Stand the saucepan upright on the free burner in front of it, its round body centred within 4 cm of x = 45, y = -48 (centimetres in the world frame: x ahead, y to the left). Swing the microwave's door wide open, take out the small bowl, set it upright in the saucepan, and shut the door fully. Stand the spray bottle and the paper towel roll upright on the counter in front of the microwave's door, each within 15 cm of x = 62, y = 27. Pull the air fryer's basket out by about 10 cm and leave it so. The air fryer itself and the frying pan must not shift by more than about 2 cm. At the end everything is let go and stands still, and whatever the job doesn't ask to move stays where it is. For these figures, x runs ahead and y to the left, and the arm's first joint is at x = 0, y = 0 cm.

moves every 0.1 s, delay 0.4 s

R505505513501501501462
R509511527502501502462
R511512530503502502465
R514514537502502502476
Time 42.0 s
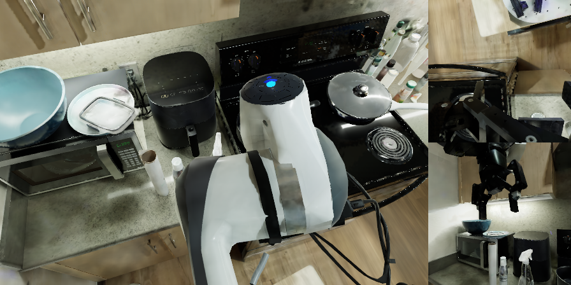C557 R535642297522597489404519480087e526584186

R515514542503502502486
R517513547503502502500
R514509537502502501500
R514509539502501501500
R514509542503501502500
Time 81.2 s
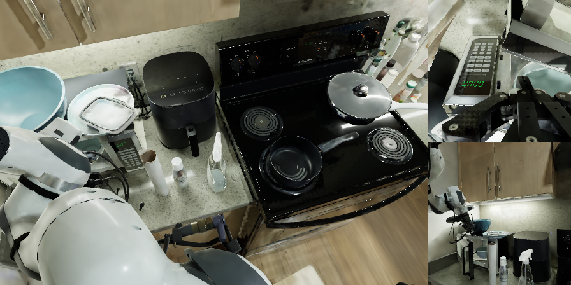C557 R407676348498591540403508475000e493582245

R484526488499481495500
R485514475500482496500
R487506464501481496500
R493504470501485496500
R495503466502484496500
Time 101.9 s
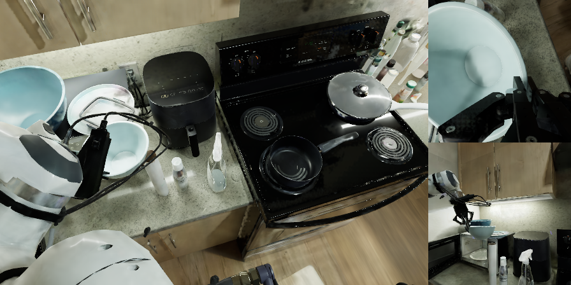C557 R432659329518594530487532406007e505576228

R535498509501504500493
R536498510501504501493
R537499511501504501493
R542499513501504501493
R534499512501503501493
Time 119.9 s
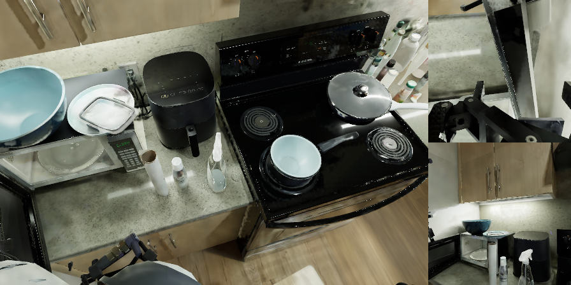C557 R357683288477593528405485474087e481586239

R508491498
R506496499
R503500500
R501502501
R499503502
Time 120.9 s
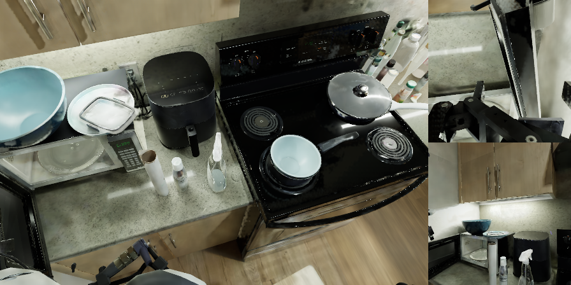C557 R361679287477592530405485474087e484583237

R497501501
R497501501
R497501501
R497500501
R498500501
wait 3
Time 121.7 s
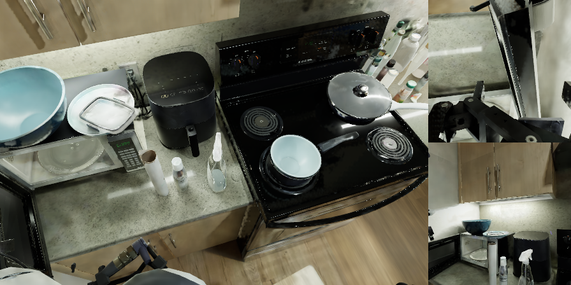C557 R360680287477593530405485474087e484583237

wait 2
R502514500
R503529501
R503530500
R508537502
R513539505501502502500
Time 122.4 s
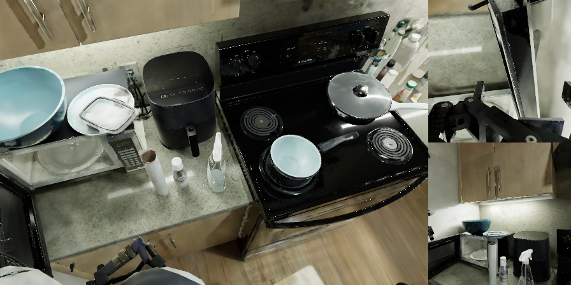C557 R360680288477593530405485473087e483584238

R514531505501503502500
R524519509501504501500
R534507512501504500500
R543500516502504499500
R538496512502503500500
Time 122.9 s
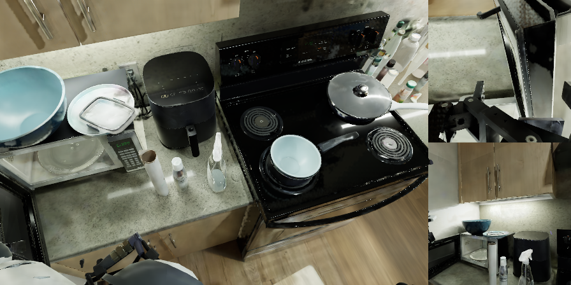C557 R362692289480593530405488472087e481586240

R542493514503503499500
R545492515503502498500
R550493518504502497500
R542493514503502498500
R543494517503502497500
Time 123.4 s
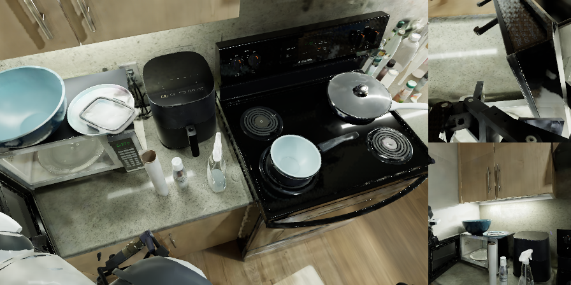C557 R370696294484593532403492475087e482585241

R543494519503502497500
R546494524503503496500
R539495518502502497500
R537496521502502498500
R536497524502502499500
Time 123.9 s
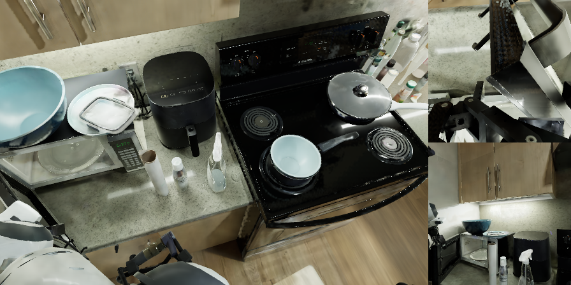C557 R383695303489593536403497478087e488582239

R538497529502503500500
R533498523501503501500
R536498530502505501500
R540499538502508502500
R546499548502510502500
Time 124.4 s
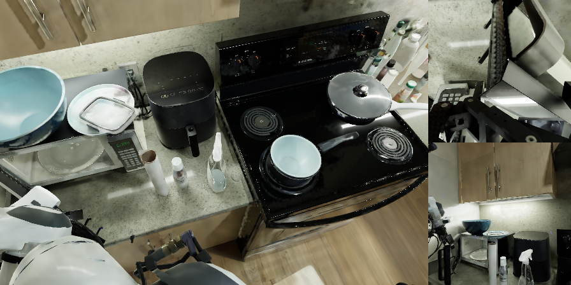C557 R392694312493592538402501480088e491581240

R544499544502512502500
R546500552503516502500
R547501560504519503500
R546501557504520503500
R549503567505523503500
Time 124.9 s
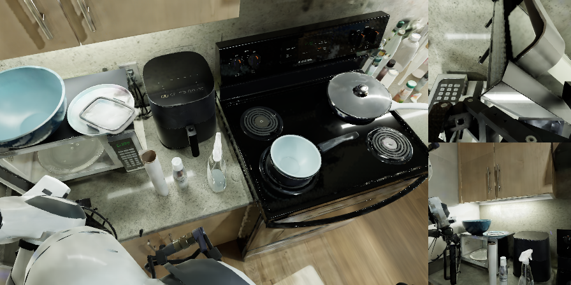C557 R396694319490592539404502471088e492581241

R547503563503524504500
R546503559502526504500
R545503556501527504500
R545503555501528504500
R546505570503529505500
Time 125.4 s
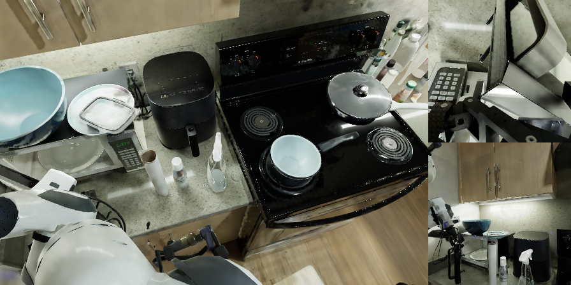C557 R398694324488590542406503465088e493581242

R546505570503529505500
R546505568503529505500
R545505566502531505500
R544505564501531505500
R544505562500532505500
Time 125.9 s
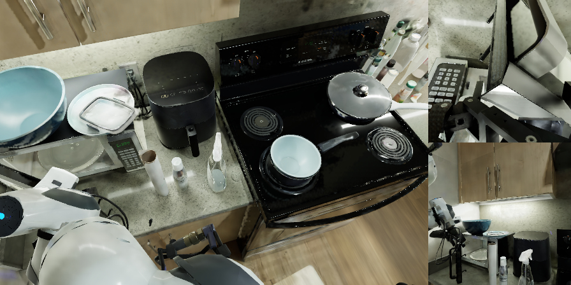C557 R398694326487589543407504463088e493581242

R544505562500532505500
R544505562500532505500
R544505562500532505500
R544505562500532505500
R544505562500532505500
R544505562500532505500
R544505562500532505500
R544505562500532505500
R500500500500500500500
hold
R501500500
hold
R504500500499504501500
R507500501498507501500
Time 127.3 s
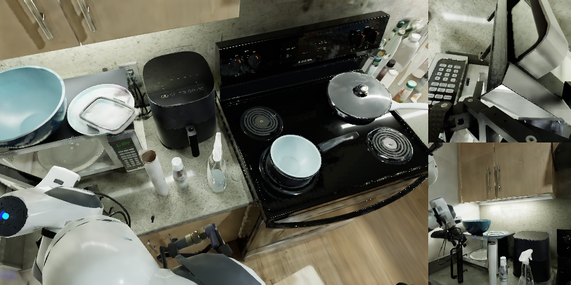C557 R399694327486589544408505460088e493581242

R510500501497511501500
R513500501497515502500
R515500502496517503500
R519501504496520503500
R522501507495523503500
R526501509495525504500
R531501515495528504500
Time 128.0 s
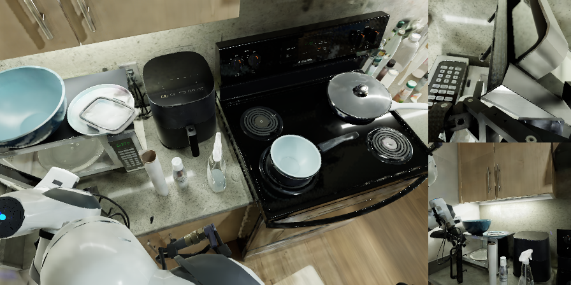C557 R399694326487589544408505462088e493581242

R536501522496531504500
R541502539499532505500
R547503555501533505500
R547503555501533505500
R547503555501533505500
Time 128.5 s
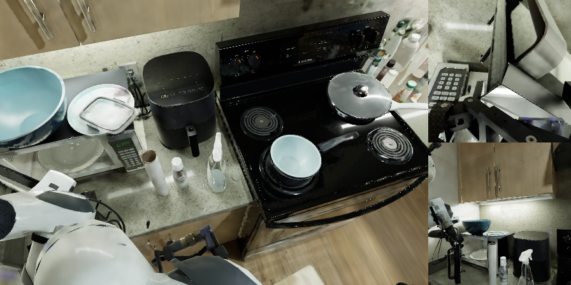C557 R398694323489590542406504466088e493581242

R546503555501533505500
R546503555501533505500
R546503555501533505500
R546503555501533505500
R546503555501533505500
R546503554501533505500
R546503554501533505500
R546503554501533505500
R546503554501533505500
R546503554501533505500
R546503554501533505500
R500500500500500500500
hold
R501500500
hold
R503489499500499500500
R505479499500497500500
R506468498500496501500
R508460496500496501500
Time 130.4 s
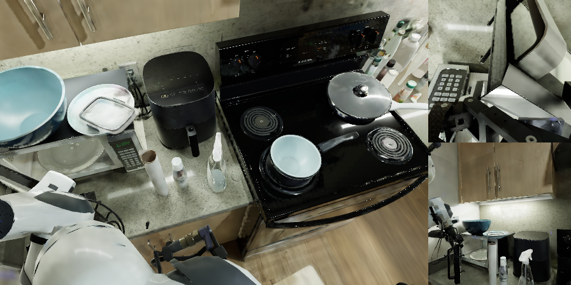C557 R398694323489590542406504467088e493581242

R509462491499501502500
R511469487498505502500
R510481484497511502500
R509491483497515502500
R507496483497518503500
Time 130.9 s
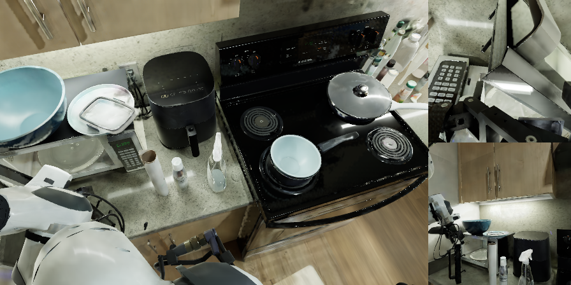C557 R398688324488590542407505463087e495580240

R505498484497520504500
R504498485497520504500
R504498485498521504500
R503498486498519503500
R502498486498518503500
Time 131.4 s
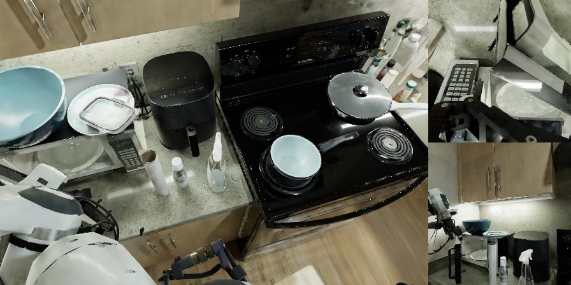C557 R400682321492590542404505473087e498579236

R501498490499513503500
R501498493499508502500
R501499495499505502500
R501499496499504502500
R500500495499504502500
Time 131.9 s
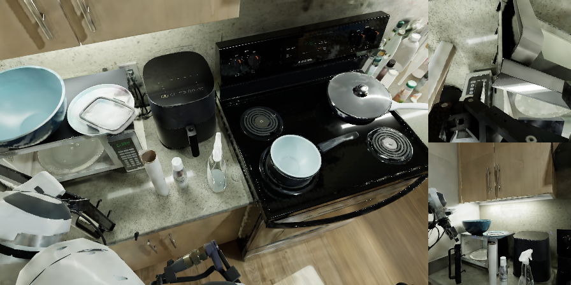C557 R402682317500591541400502496087e497578235

R500500495499503502500
R500500495
R501500496
R502500497
R502499498
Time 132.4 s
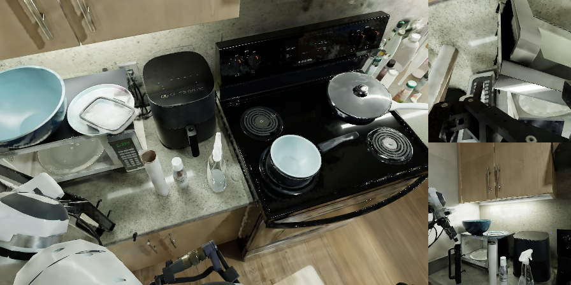C557 R402682317501591541400501500087e497578235

R503499499
R502499499
R502499499
R502500499
R502500499
